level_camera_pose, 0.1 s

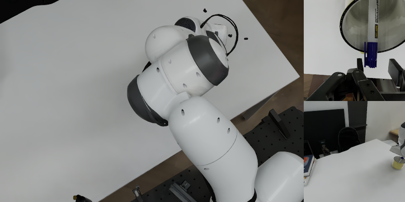R 223 1334 595, 38 87 30, -62 0 79, 42. Camera 1453, 0 96 26, 100 0 0
R556833399538587530438500579042

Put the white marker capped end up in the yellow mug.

R553827397538587530438500579083
